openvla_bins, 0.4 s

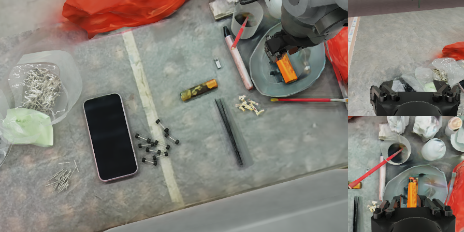R 202 -113 1073, 0 20 98, 90 -43 9, 36. L -386 86 871, 0 -67 74, 100 -2 -2, 89. Camera 1092, 0 -19 -98

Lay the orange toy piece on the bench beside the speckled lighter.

133 124 129 127 131 139 105 128 128 128 128 128 128 255
